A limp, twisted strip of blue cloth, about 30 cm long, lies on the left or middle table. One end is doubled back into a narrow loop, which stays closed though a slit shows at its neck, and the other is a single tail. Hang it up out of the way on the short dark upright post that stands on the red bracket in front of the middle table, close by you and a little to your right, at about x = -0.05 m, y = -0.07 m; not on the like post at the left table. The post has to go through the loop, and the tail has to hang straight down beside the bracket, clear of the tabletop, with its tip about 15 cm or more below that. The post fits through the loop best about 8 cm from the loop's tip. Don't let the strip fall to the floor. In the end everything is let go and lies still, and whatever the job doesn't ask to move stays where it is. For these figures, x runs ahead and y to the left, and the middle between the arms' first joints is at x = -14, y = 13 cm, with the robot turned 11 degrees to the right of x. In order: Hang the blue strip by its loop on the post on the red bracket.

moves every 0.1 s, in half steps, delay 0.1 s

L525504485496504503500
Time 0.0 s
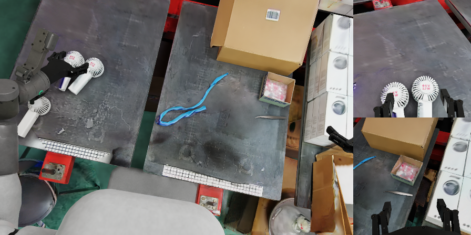C574 R619658289483560578598502521073e598657176 L440694347539560570589495455073e410679226

L548508470496508505500
L576508452495514506500
L590512443491516509500
L598512440491518509500
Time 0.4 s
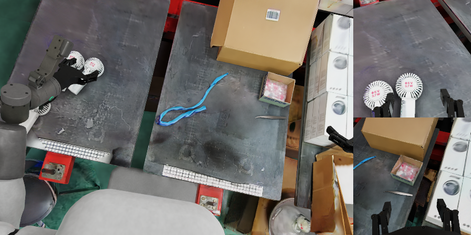C574 R619658289483560578598502521073e598657176 L450696340540564566587497450073e410679225

L597512442491518509500
L597510442491518509495
L598508443492518507495
L593510441490516511495
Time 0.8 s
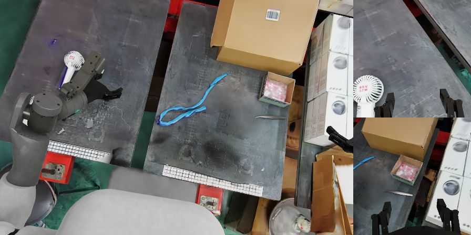C574 R619658289483560578598502521073e598657176 L472698328545570556580497440069e408678228

L589516439490516517500e420444597
L601520429487520518500e454456604
L606522422487522518500e487472605
L604518428490522515500e518486595
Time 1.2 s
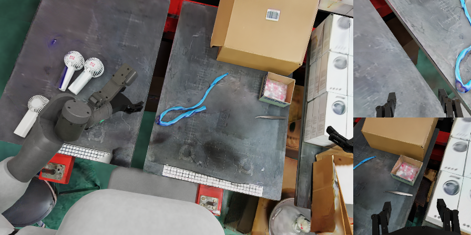C574 R619658289483560578598502521073e598657176 L489701316544578546574498432067e401672241

L597512438494522513500
L581508452496516509495
L571506459495514506495e546506551
L539504479496508503500e524498534
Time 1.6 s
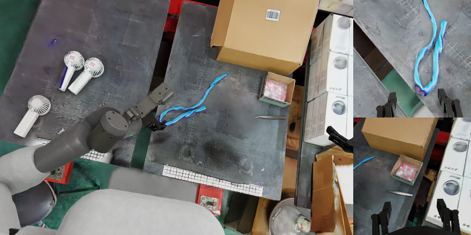C574 R619658289483560578598502521073e598657176 L505704305543583536565500424063e407672254

L514500498
hold
hold
hold
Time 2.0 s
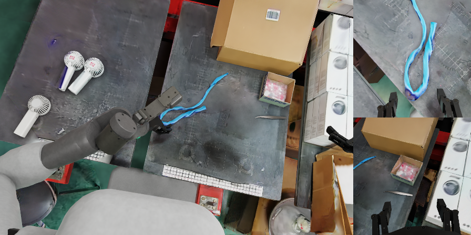C574 R619658289483560578598502521073e598657176 L507704305543583536564500423062e409672257

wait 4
L505526507498500504500
L513552515498502508500
L509554509497502507500e499482530
L502540501e483474530
L491528505
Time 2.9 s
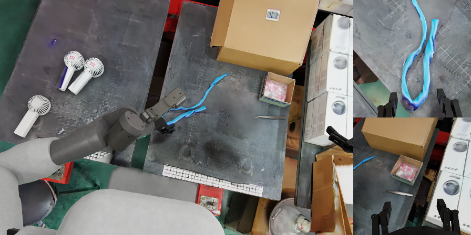C574 R619658289483560578598502521073e598657176 L510712306541584534564500423062e410671260

L495522502
L496514500500500500494e485476522
L496510500500500500494e483470530
L493504505503500504460
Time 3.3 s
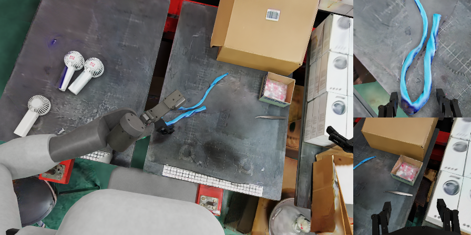C574 R619658289483560578598502521073e598657176 L509716307541584534564500423057e408667263

L497502501501500503460
L497500501500500500460
L496504498499500502470
L495506497499500502470
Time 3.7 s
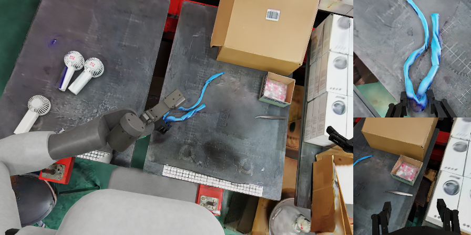C574 R619658289483560578598502521073e598657176 L509715307541584535564501423031e407665265

L496504498499500502470
L497504496
L497504496
L497504496
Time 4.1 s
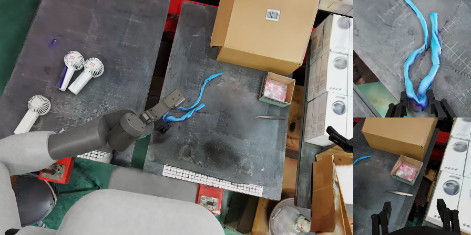C574 R619658289483560578598502521073e598657176 L509715307541584535564502423031e407665265

L497504496
L499504497
L499504497
L497504496
L497504496
L499504497
L499504497
L497504496
L497504496
L499504497
L505472503502508496490
L514440509504514491490
L513406511507528486490
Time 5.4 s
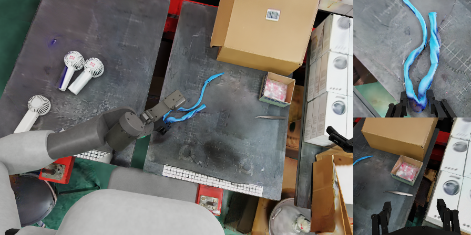C574 R619658289483560578598502521073e598657176 L510713306543584533561500420031e405663266

L508392506509540482490e443408544
L494396504511544486490e433390539
L487406496512546488490
L488414483508548488473
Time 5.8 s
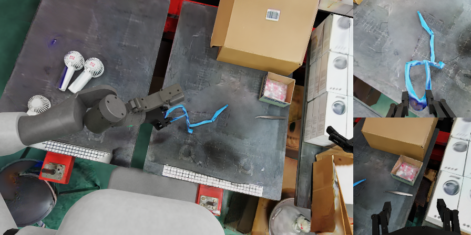C574 R619658289483560578598502521073e598657176 L510693305561577518531498405007e395646272

L488416479506548487493
L490426466505548489500
L500500500500500500500
L500500500500500500500
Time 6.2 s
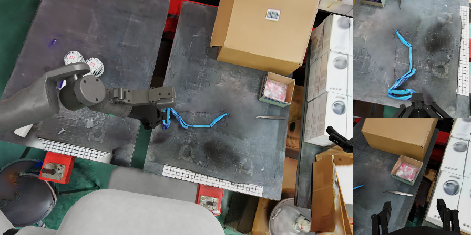C574 R619658289483560578598502521073e598657176 L508682302568573506510499401000e388634273

L503490479499514497500
L499482502504506497500
L502494501
L502494501
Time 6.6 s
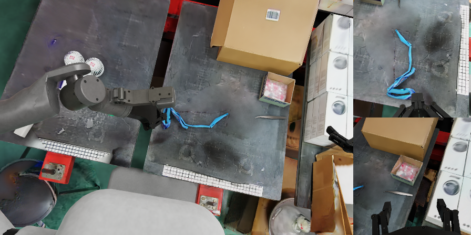C574 R619658289483560578598502521073e598657176 L508682299569573501504497400000e388634273

L502494501
L504494502
L502496501
L502496501
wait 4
L501508503499488502516
L505516504498476504516
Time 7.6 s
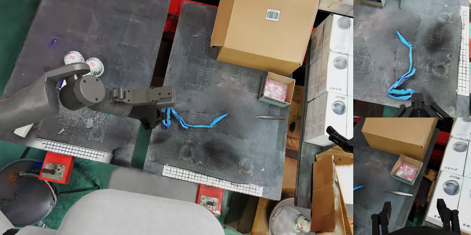C574 R619658289483560578598502521073e598657176 L508682300568573504508498400002e389636273

L508526497496466505529
L508530497495460506519
L509532495495458506527
L511530496495458506518e534544508
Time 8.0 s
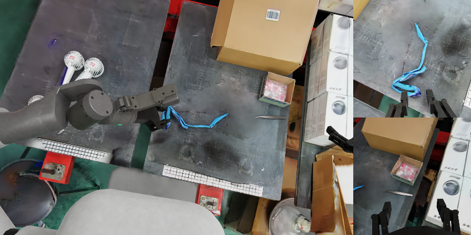C574 R619658289483560578598502521073e598657176 L509687302561576522537498407037e393644272

L511532496493460505525e538534514
L509532500495460506516
L510532498495458506509
L511534496495458506500
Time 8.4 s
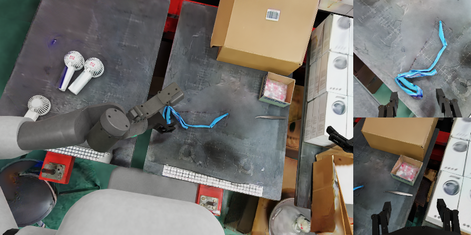C574 R619658289483560578598502521073e598657176 L510692304548579538565497424061e402652275

L511536496495458506500
L511538496493458505500
L511538496492458507500e566348630
L498528517500458513500e594304636
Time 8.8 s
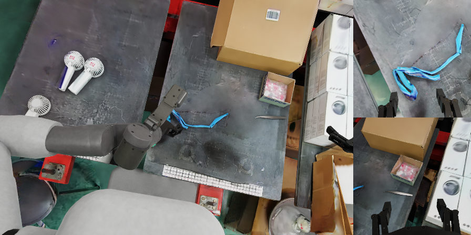C574 R619658289483560578598502521073e598657176 L512699302535583544583494445061e413652281

L495522524505462513500e602340592
L497518525506470512500
L500510513504486506500
L499502506e519478507
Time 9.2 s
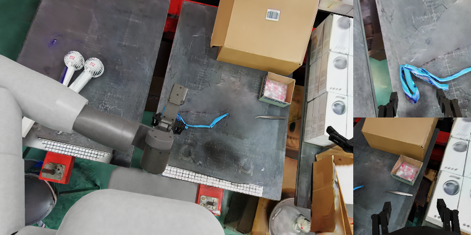C574 R619658289483560578598502521073e598657176 L512703304518585550594500467061e429626298

L496502503e505488503
hold
hold
hold
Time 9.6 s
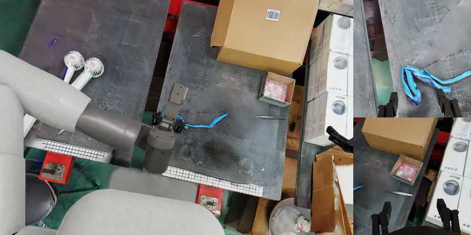C574 R619658289483560578598502521073e599657176 L512703305517584551595501468061e430624299

R471516506498486499500
R441534512495472496500
R411552515494460495492
R396560517492454494492e537452493
R389564518490450493489e549440504
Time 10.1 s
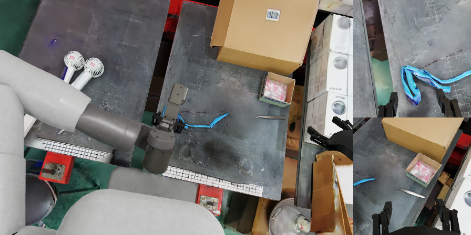C574 R603666293465562570589499545066e602653177 L512703305517584551595501468061e431624299

R393570515489450490494
R392568517490450493491
R393562519492450494494e561442563
R395560520493450492491e563432581
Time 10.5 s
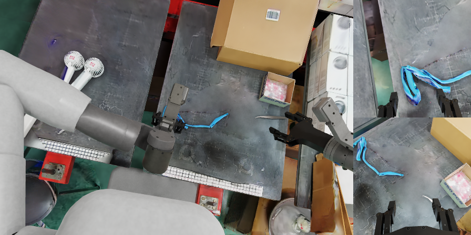C574 R583678296449568553571498571057e610645183 L512703305517584551595501468061e431624299

R396564517491450491494
R396562517492452489493
R394560522494450490495
R386556525497454492495
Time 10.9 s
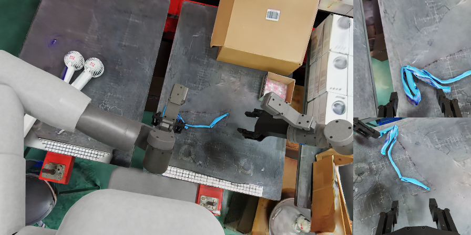C574 R560694298439575525538500593047e616642203 L512703305517584551595501468061e431624299

R389556524499458493500
R402550515498464495500e471530588
R419544512498472495500e477512575
R461524508500486496500
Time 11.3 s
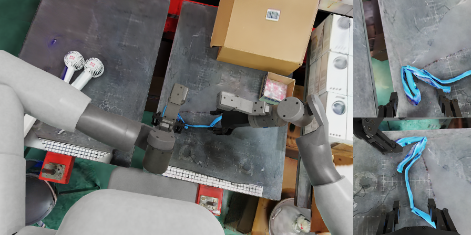C574 R542704301438578509516500599045e611650219 L512703305517584551595501468061e431624299

R485506504
hold
hold
hold
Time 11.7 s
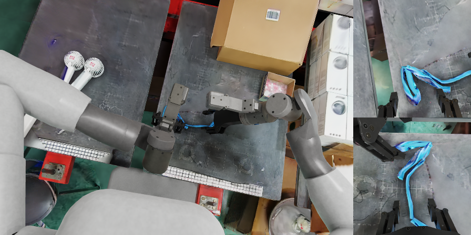C574 R539706302439579507512500599045e610651223 L512703305517584551595501468061e431624299

hold
R494522495
R487544489
R491548487498500499492
R496538494500500500492e504494502
R499526497500500500489e506488505
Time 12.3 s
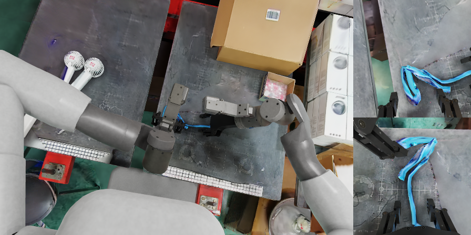C574 R537713301438578508512499599038e609652223 L512703305517584551595501468061e431624299

R505520498498500499493
R503508499500500500465
R500502500500500500469
R499500497500498500481
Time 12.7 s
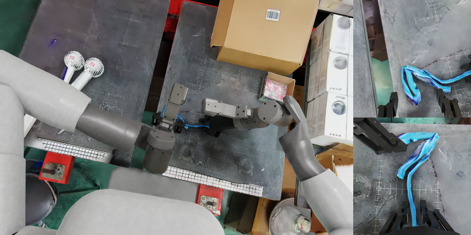C574 R537716301439579508512500599015e610651223 L512703305517584551595501468061e431624299

R501502498500500500492
R500502500500500500492
R500500500498500499492
R510496516
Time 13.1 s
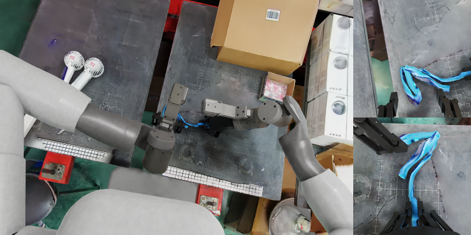C574 R537716301439579507512500599010e610651224 L512703305517584551595501468061e431624299

R517492533
R528490549
R533490556e498482541
R540492559e498476546
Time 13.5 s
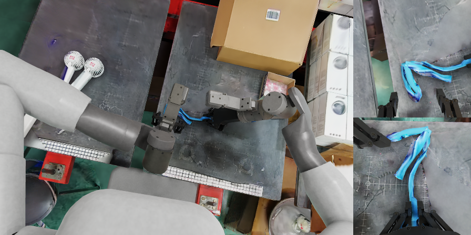C574 R541714307439579506511501599010e608651228 L512703305517584551595501468061e431624299

R545494559
R544496557
R545498555
R547498554
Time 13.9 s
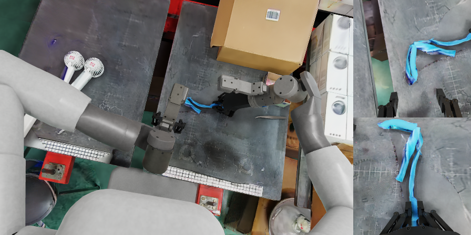C574 R550714318439579507511500599010e607648237 L512703305517584551595501468061e431624299

R545498553e487472549
R539498548e489470546
R539498543
R517498524
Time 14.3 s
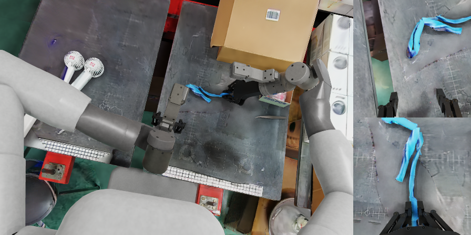C574 R559713329439579507511500599010e604644246 L512703305517584551595501468061e431624299

R505498509
hold
hold
hold
R495474497 L491494500500514500500
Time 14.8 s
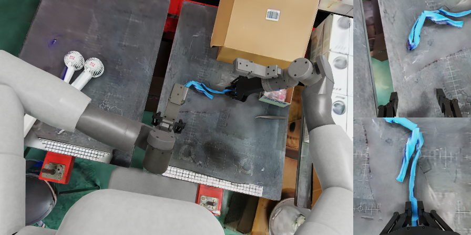C574 R560713330439579507512500599010e603643247 L512703305517584551595501468061e428623298

R489448495500502500492 L481488502500528500500
R485418495 L463480507500538500500
R484406492502502501492 L459476507500544500500e406440474
R475400488502504501492e536450482 L454476507502546501500e402442464
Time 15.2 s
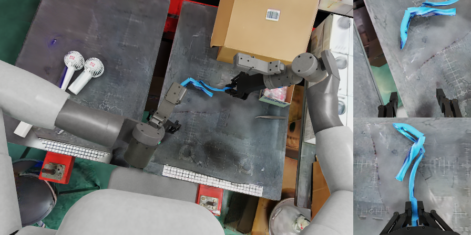C574 R557700328439579507513501599010e607639245 L508700305530585544582500443061e416617295

R470404483e536446482 L454474509502548501500
R461420475502504496492 L456480508499546502500
R446426469503506499492 L460482514502544501500
R431442458503504499492 L466490515502546501500
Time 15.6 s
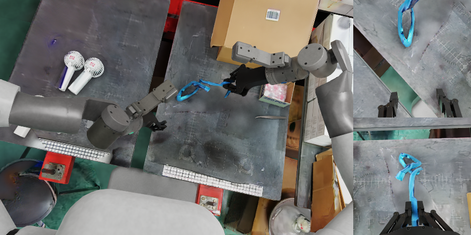C574 R548683323439579510518501598010e612632241 L501696305544584531556500417061e400608287

R427452454503504499492 L466498519499546502500
R422460449502506501492e512484484 L469500523499544502500e464502469
R423464447500506500492e510486489 L471502524502544501500e476504477
R432468452501504498492 L476502522500544500500
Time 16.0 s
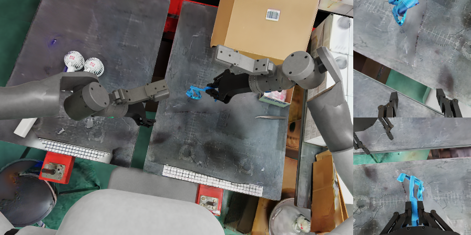C574 R534675316440579513522500598010e614630238 L497696308551584515527501404061e393606281

R434470457502504501492 L474502521500544500500
R448478466 L475502524502544501500
R460484472500502500492 L477504520501546503500
R479490488 L481502520499540502500
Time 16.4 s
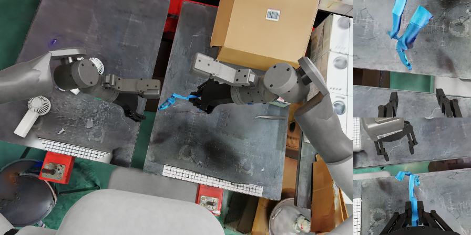C574 R523670308440579516525500597010e614630238 L493696310554584497493501400061e393604281

R492496494 L484502519500532500500e514504513
L489502513502516501500e505510504
L497502505
hold
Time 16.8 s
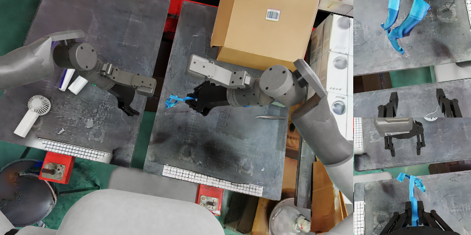C574 R521669307441579516525500597010e614631239 L490696313552585487475501403061e395604283

hold
hold
hold
hold
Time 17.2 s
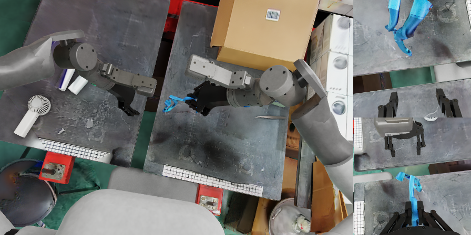C574 R521669307441579516526500597010e614631239 L490696313552585487475501403061e395604283

hold
hold
hold
hold
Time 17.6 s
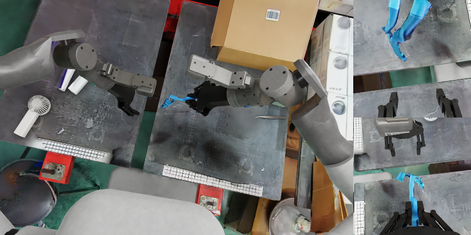C574 R521669307441579516526500597010e614631239 L490697313552585487475501403061e395604283

hold
hold
hold
hold
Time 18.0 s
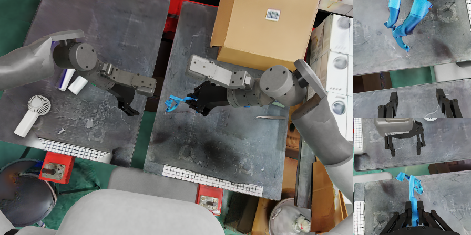C574 R521669307441579516526500597010e614631239 L490697313552585487475501403061e395604283

hold
hold
hold
hold
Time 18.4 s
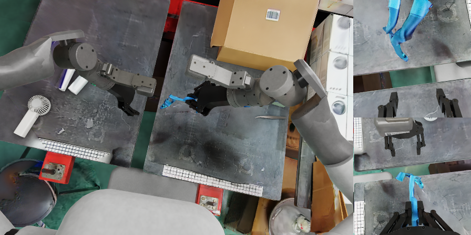C574 R521669307441579516526500597010e614631239 L490697313552585487475501403061e395604283

hold
hold
hold
hold
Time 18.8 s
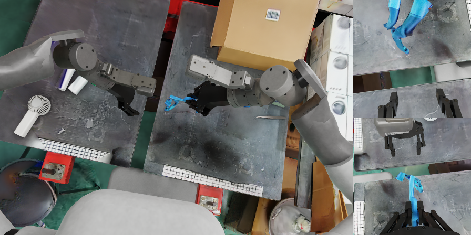C574 R521669307441579516526500597010e614631239 L490697313552585487475501403061e395604283

hold
hold
hold
hold
